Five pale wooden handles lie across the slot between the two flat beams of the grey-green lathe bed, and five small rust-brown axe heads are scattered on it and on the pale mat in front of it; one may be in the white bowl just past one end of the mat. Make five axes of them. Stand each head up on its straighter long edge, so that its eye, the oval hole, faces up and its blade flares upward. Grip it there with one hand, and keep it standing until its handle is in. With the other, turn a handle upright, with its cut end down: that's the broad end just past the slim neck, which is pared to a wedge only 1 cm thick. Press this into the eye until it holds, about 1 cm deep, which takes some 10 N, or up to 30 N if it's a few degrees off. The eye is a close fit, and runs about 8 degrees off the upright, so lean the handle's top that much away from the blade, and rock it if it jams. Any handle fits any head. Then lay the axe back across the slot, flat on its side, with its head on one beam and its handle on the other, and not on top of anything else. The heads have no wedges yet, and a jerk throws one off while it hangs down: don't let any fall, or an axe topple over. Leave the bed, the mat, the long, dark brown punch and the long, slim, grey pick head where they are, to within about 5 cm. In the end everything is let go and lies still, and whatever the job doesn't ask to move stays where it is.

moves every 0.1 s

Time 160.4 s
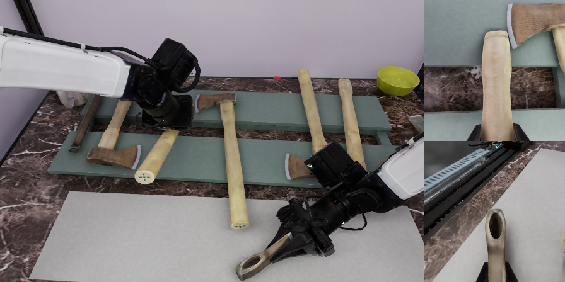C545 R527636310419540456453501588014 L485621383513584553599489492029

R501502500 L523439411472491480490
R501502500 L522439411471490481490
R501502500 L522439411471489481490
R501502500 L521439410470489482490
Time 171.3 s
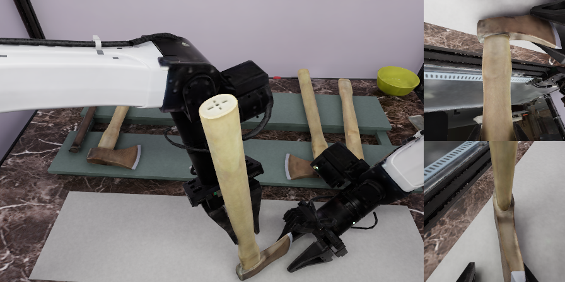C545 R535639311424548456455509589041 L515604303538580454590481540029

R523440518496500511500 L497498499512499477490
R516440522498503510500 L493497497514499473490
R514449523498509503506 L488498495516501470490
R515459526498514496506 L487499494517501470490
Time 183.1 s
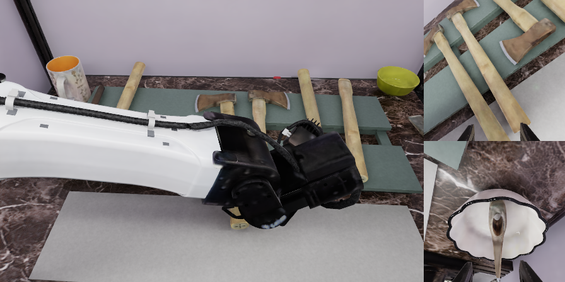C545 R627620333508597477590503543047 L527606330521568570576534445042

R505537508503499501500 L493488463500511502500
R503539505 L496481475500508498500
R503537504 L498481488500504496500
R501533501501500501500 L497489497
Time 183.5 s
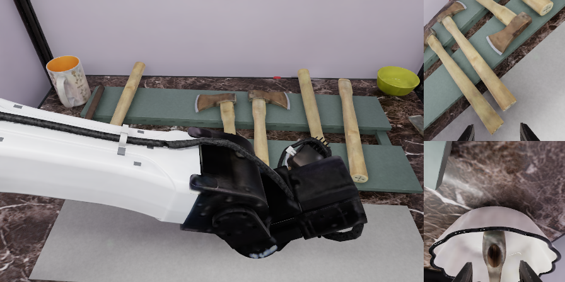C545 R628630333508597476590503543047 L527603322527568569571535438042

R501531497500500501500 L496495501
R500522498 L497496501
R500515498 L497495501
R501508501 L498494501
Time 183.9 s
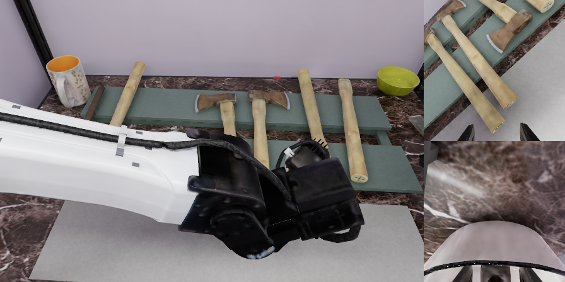C545 R628635333507597475590504543047 L526604321526568568570535438042

R501507500 L499493501
R500506498 L500494502
R500506498 L501498502
R500505498 L501501502
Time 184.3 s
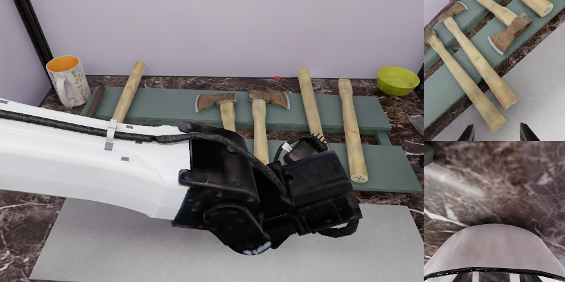C545 R628636333507597476590504542047 L525602322528568568571534438042

R500503499 L501501501
hold
hold
hold
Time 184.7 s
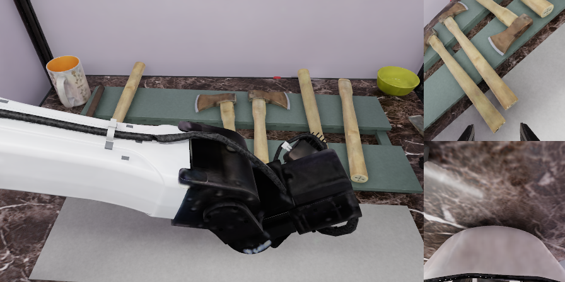C545 R629637333507597476590504543047 L526602322528568568571533438042

hold
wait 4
R500499500500500500460
R500499500500500500460
R500499500500500500469
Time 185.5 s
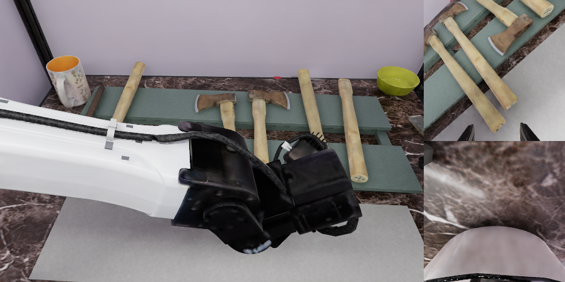C545 R628637332506597476590504543022 L526602322528568568571533438042

R501499500500500500478
R500499500500500500478
R500499500500500500478
R500485494497500499490
R500470487494500499490
R501454485493500499490
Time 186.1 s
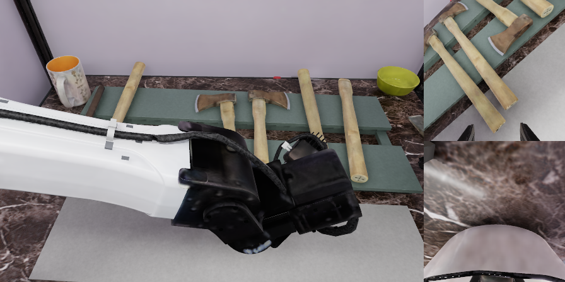C545 R628636332506596474590506543022 L526602322528568568571533438042

R502439485493500499490
R499434490497502499490
R496435492499505499490
R474451492498515503490
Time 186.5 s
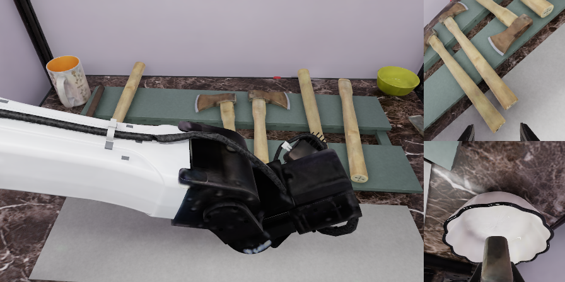C545 R628621332506597475591505541022 L526602322528568568571533438042

R452466494497524507490
R429478496494531510490
R414484499493536513490
R408485502491539514490
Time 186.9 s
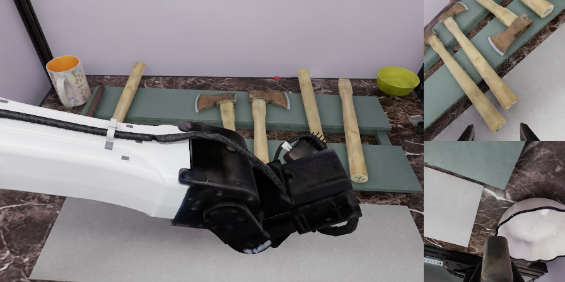C545 R610616334492596474597513520022 L526602322528568568571533438042

R406487503490541514490
R404484504489541515490
R401482505488541516490
R401482511488540517490
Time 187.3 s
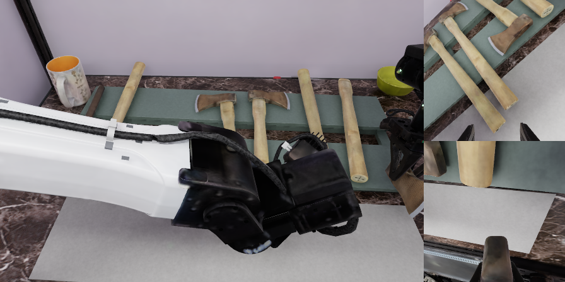C545 R584615337473592473596524487022 L526602322528568568571533438042

R401483516489540518490
R402485518488538518490
R402486518487537518490
R406485511486531517490
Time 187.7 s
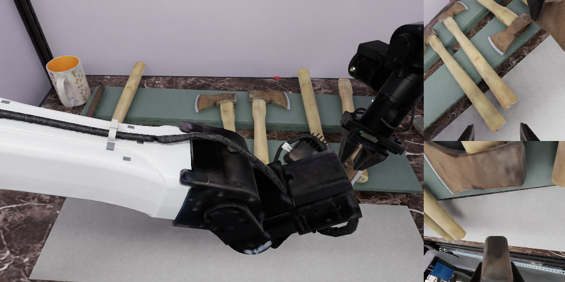C545 R559615341457587476585530456022 L526602322528568568571533438042

R409483504486527517490
R426483497489518514490
R441483493491512512490
R460482496494507510490
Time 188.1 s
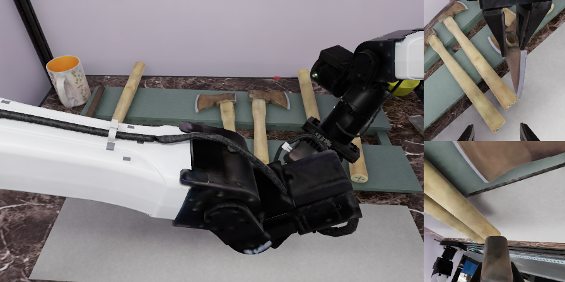C545 R542617339450583476575529441022 L526602322528568568571533438042

R472482501496505510490
R478481504498503510490
R479480504499502510490
R480480503499501510490
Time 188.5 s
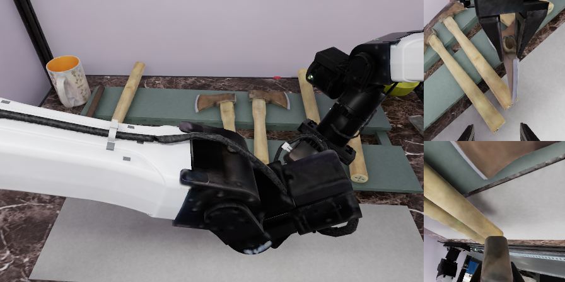C545 R541617339449583476574527438023 L526602322528568568571533438042

R480480503500501510490
R481481502500500510490
R486486499499499508490
R491491497499499506490
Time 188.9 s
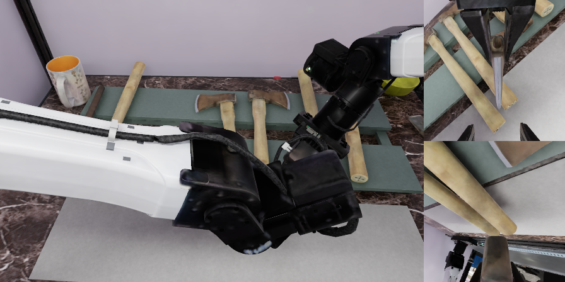C545 R537613340444579477571532437023 L526602322528568568571533438042

R495495497499499503490
R499498499
hold
hold
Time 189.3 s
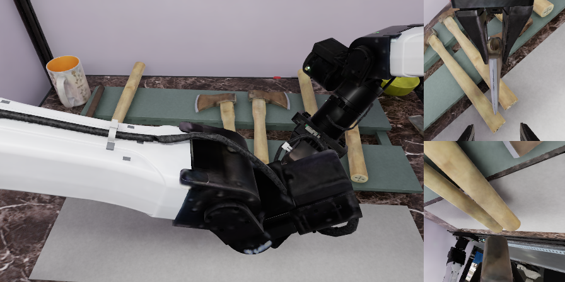C545 R536612340442578476571533437023 L526602322528568568571533438042

hold
L505503507
L510506513500501500500
L514510519
L514512525499501501500
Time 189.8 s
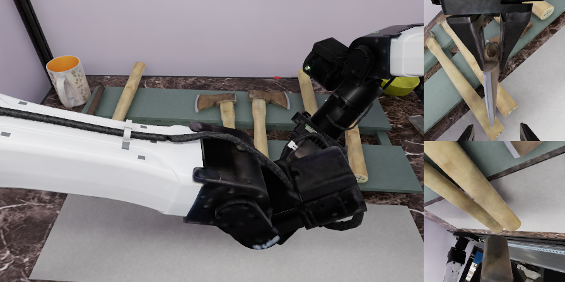C545 R536612340442578476570533437023 L528604325527568568571534438042

L513512526
L514510525
L513510523498501500500
L513510523
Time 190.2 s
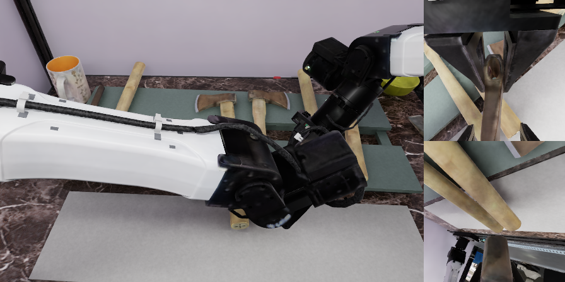C545 R536612340442578476570533437023 L532607332526569568571534438042

L509507516
L505504509
L502501503
L503499501
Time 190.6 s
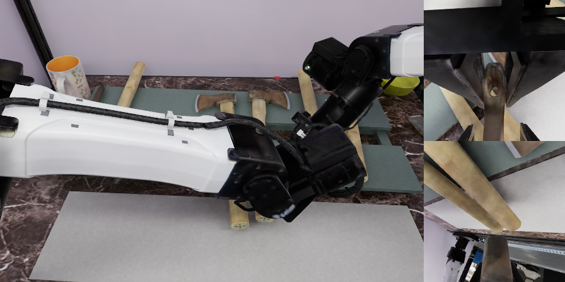C545 R536612340442578476571534438023 L533609335526569567570534438042

L502499502
L502499502
L502499502
L501499502
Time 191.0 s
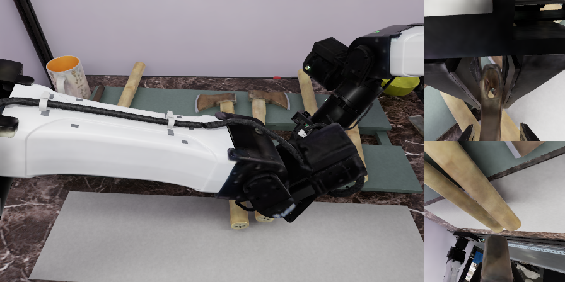C545 R536612340442578476571534438023 L534609335527569567570534437042

L500499502
hold
hold
hold
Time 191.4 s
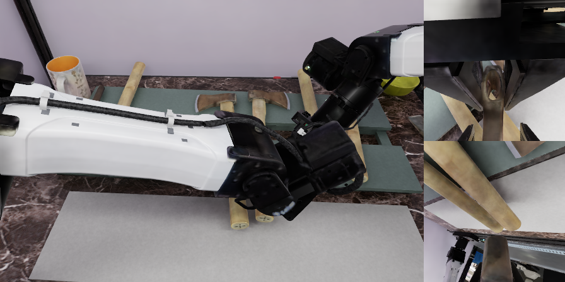C545 R536612340442578476571534438023 L534609335527570567570533437042

hold
hold
L500499500500499500460
L500499500500499500460
L499500500500499500475
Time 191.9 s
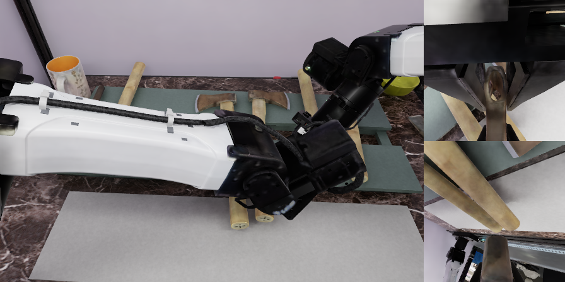C545 R536612340442578476571533438023 L534609335527569567570533437015

L500500499500500500486
L500500499500500500486
L500500499500500500486
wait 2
R500501500500501500525 L502493501502499498490
R500501500500501500525 L504485504504498495490
R509492501500499499523 L506477505505498493490
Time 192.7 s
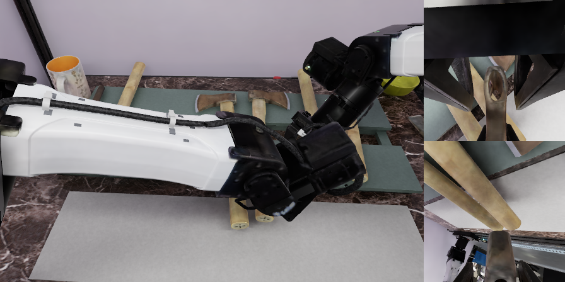C545 R536612340442577476571534438046 L534610335526570566570534437015

R520485502500498497500 L508466508508497489490
R531483519509498494500 L508465508508497489490
R541487533517499491500 L508465508507497489490
R547498546526500487500 L512466504504503487490
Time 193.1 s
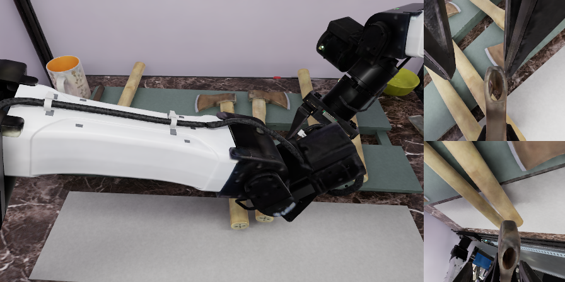C545 R541605347442580484570540441046 L534610335526570566570534437015

R548507553531500483500 L516466499501510486490
R548514555534499480500 L517466493497518483490
R547517558535499478500 L514464489495524482490
R547520559535499477500 L511455486495529479490
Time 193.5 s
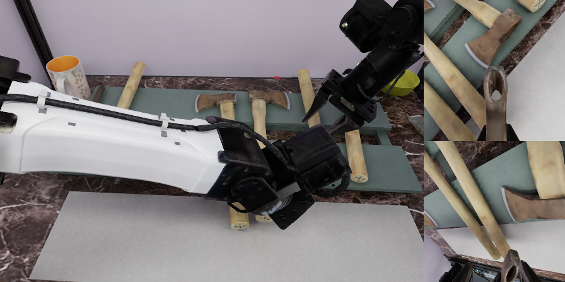C545 R553605362453588509576546454046 L534615332536576554560526424015

R548522559534500475500 L514446485497532474490
R549523560533500474500 L517443481499535471490
R549521562534500474500 L518444478500537470490
R550516563534501473500 L515449476501538470490
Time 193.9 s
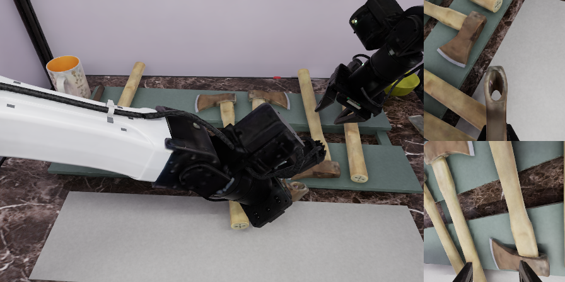C545 R564609376469589534585542468046 L532613326556576532538511408015

R551513564534501473500 L512452474502539470490
R551506565535502472500 L504457472503540470490
R552503565534503472500 L499458470504541470490
R552504564533505471500 L493461467505541468490
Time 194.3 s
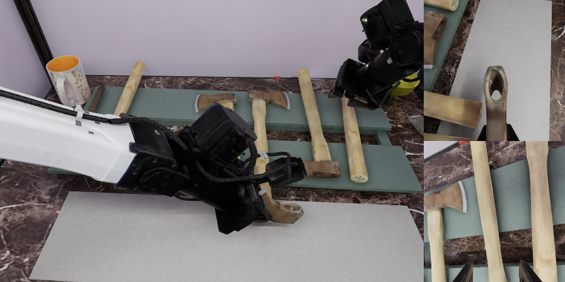C545 R576609393486579559593532480046 L526617320570572507510500400015

R551506563532506471500 L489463465505542467490
R547519558528507471500 L485467465506543466490
R543529551524507472500 L483471467507543465490
R537535539517507476500 L480479473508541464490
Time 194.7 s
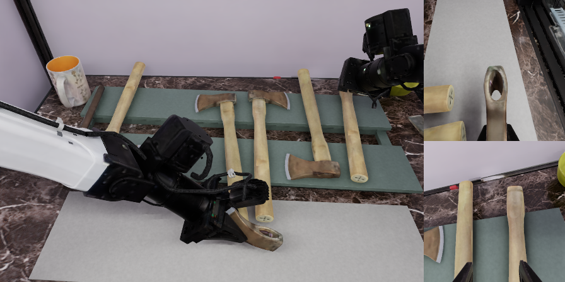C545 R586612408502563577598516485046 L516623313577561481480495402015

R532535528513507480500 L476487478509540463490
R525527515507507486500 L475496485507534466490
R520522505503506490500 L474507489505529470490
R517518500501506492500 L481511489503521476490
